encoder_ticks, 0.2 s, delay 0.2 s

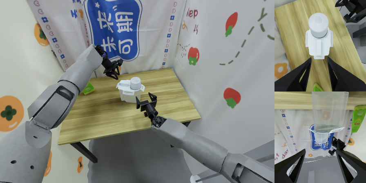R joints -37 -21 74 77 136 -17 25, 664 124 184, 86 51 0, -51 86 4, 89. L joints 57 31 -41 -41 -12 -3 87, 768 320 241, 1 -48 -87, -100 0 -2, 46. Torso joints -227. Base. Head 10 49. Camera 152 68 815, 65 12 -75, 16 -99 -2
1631,1808,2891,2926,3590,1849,2331,89,2696,2405,1585,1578,1915,2012,3037,46,-227,0,0,2048,2164,2611

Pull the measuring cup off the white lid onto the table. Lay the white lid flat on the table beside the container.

1581,1825,2925,2898,3577,1848,2343,89,2720,2389,1564,1602,1917,2004,3039,46,-227,0,0,2048,2164,2612
